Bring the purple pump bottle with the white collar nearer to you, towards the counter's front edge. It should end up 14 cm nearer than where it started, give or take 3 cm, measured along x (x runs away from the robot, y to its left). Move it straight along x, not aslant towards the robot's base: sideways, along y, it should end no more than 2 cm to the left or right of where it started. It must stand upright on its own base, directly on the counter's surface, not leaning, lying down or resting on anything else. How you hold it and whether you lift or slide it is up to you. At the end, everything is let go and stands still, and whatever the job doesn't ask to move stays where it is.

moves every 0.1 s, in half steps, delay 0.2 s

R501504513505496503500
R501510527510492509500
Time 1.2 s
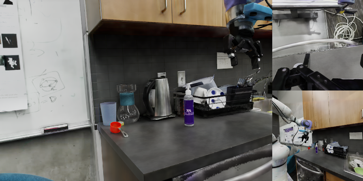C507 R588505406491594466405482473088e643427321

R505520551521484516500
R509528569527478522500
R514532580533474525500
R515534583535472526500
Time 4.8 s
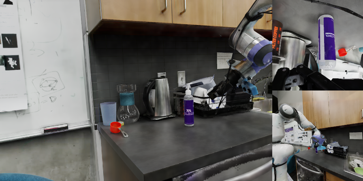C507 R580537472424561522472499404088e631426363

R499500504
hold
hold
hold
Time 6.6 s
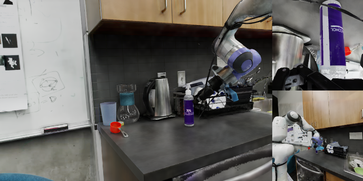C507 R562544478423560521473499404088e616431372

R484510506
R484510504
R484510504
R484510504
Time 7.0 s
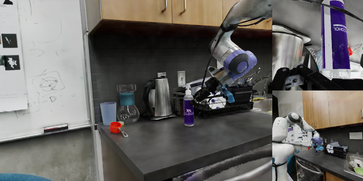C507 R559545479423560521473500404088e613432373

R489508503
R491508502
R493506502
R496506501
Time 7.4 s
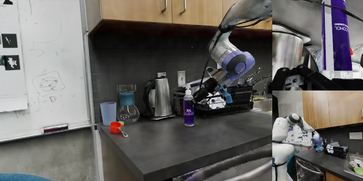C507 R557546479423560521473500404088e612433373

R496504499501500498460
R496504499501500498460
R496504499500500500460
R498504499500500500460
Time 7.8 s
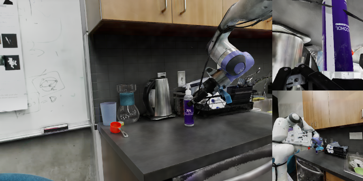C507 R557546480423560521473500404075e611433374

R500504500500502500460
R502504501501502498460
R504504501501502498460
R504504501501502498460
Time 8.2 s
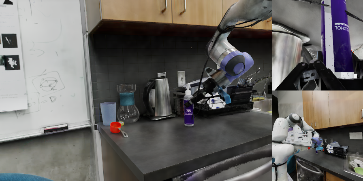C507 R556546479423560521473500404047e611433374

R504504501501502498460
R504504501
R504502499
R504502499
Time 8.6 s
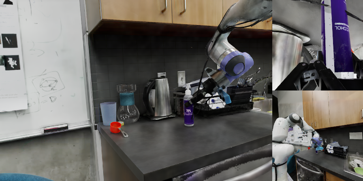C507 R556546480423560521473499404047e611433374

R504502499
R504502499
R506502500
R506502500
R506502500
R506504500
R506502500
R505502497
R505502497
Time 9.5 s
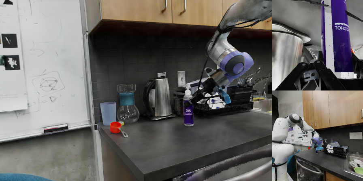C507 R556546480423560522473500404047e611433374

R503502497
R503502497
R503502497
R504490493
R505476491
R514462464
R518450439
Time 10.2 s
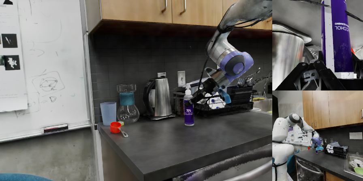C507 R557546480424561523472501404047e613432373

R522448411497498505490
R518446393495498509490
R514448394497498512490
R513452390497496512490
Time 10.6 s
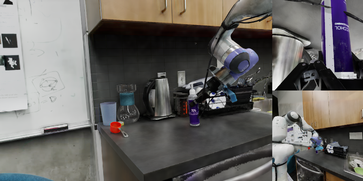C507 R562545473426564523471502404047e619429368

R513456390499496510490
R513460396499496510490
R509466405501496511490
R507470419501494513490
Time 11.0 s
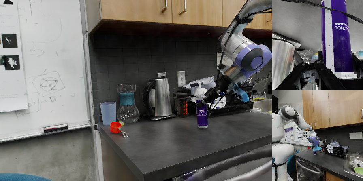C507 R567544460427564523471501404047e631426360

R503472433501494511490
R501474451501496511490
R495480465501496511490
R490484477501496511490
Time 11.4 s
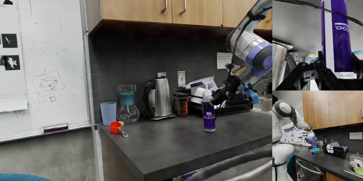C507 R570544450426564522471501404047e640425354

R490488485502498509490
R488488491502498509490
R488494491500498508490
R488500491500498508490
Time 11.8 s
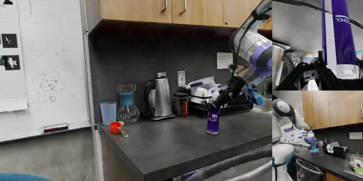C507 R571545448426563522472501404047e642425353

R488502493498498508490
R488504493498498508490
R488506493496498507490
R488508493496498507490
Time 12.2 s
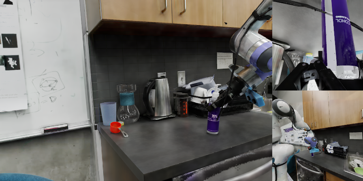C507 R571545448425562523472502404047e642425353

R488508493496498507490
R488508493496498507490
R488508493496498507490
R488508493497496505490
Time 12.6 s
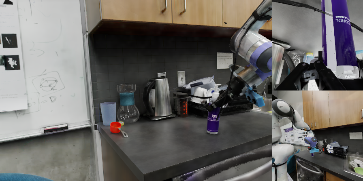C507 R571545448425562524472502404047e642425353

R488508493497496505490
R488508493497496505490
R488508493497496505490
R488508493497496505490
R491494495495498503490
R494480498494498500490
R484476500493500496490
R475474502492502492490
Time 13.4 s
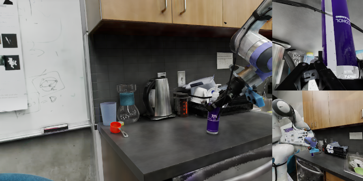C507 R571545448425562523472502404047e642425353

R469472500493502496490
R465476501494500498490
R468480504
R471482507495502503490
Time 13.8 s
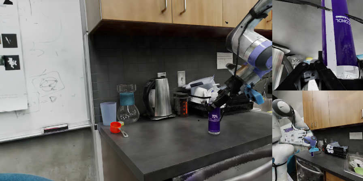C507 R570545447430568522471502404047e642425352

R473486509
R475490510497502505490
R475494508497500505490
R475494510497502505490
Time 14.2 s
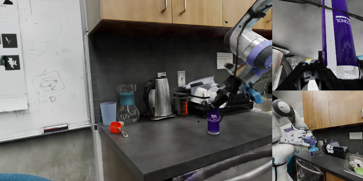C507 R569545447431569522471502404047e641425352

R475494510497500505490
R475496510497500505490
R475496508
R475496508
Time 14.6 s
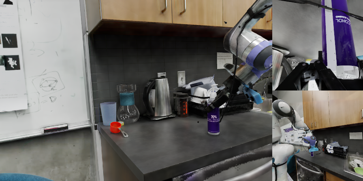C507 R569546447431569522470501404047e641425352

R475496508
R475496508
R475496508
R478496506
R484496504
R493496504
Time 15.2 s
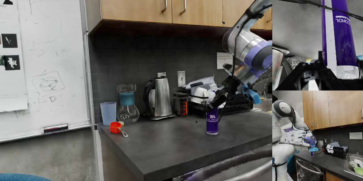C507 R567546447431569522470501404047e639425353

R499496502
hold
hold
hold
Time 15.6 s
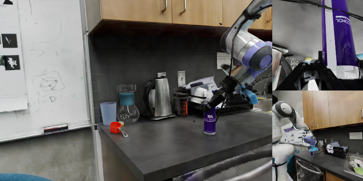C507 R566546448430568521471500404047e638425354

hold
hold
hold
hold
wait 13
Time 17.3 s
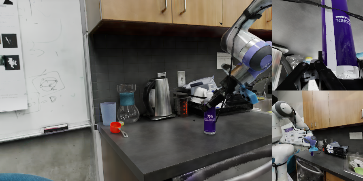C507 R566545448429567521471499404047e639425354

hold
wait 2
R501502502501500498540
R501502502500500500540
R501502502500500500540
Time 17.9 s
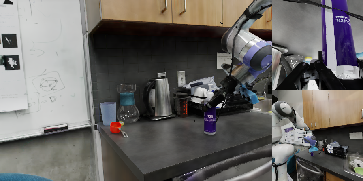C507 R566545448429567521471499404047e639425354

R501502502500500500540
R501502502500500500531
R502504501501500498523
R502504501501500498514
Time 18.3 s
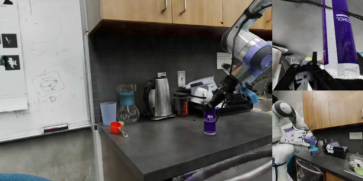C507 R566545448429567521471499404074e639425354

R502504501501500498505
R502504501
R502504501
R502504501
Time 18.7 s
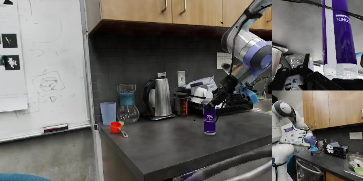C507 R566545448429567521471500404088e640425353

R500504500
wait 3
R523496492
R545488485
R568472477
R574456472
R568446469500504508500
R550448468501502511500
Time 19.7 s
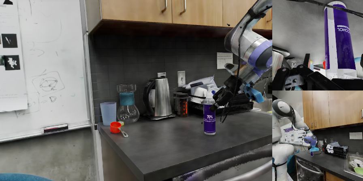C507 R575545447432570520472501404088e644425350

R552442462499502510500
R559436458500500508500
R541446463498500508500
R521458468499500510500
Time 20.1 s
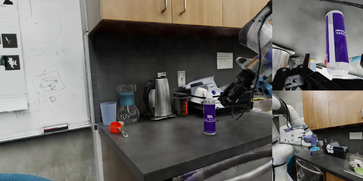C507 R585539445432570522470501405088e653426341

R499474473497498510500
R490488477496498507500
R488494482497496505500
R490494485497498505500
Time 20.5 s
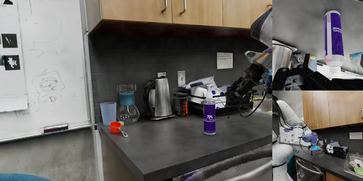C507 R589535443431568524469502405088e657428333

R492492490
R496492493
R499494496
hold
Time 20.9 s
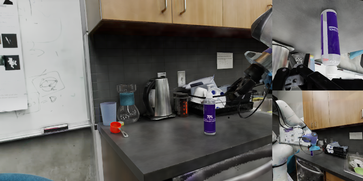C507 R587534441430568522470500404088e658428332

hold
hold
hold
hold
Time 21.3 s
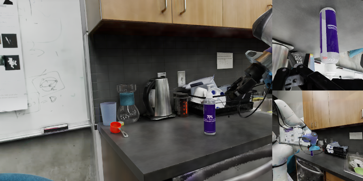C507 R587534441429567522470500405088e658429331

hold
hold
hold
hold
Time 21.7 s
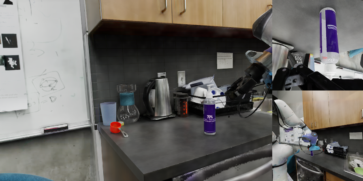C507 R587534441429567522470500405088e658429331

hold
hold
hold
hold
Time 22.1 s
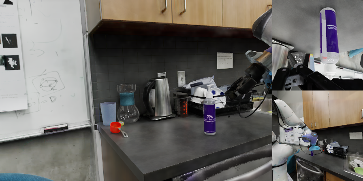C507 R587534441429567522470500405088e658429331

hold
hold
hold
hold
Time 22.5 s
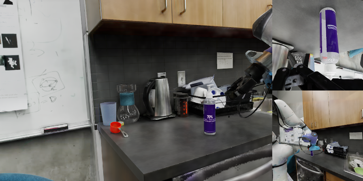C507 R587534441429567522470500405088e658429331

done
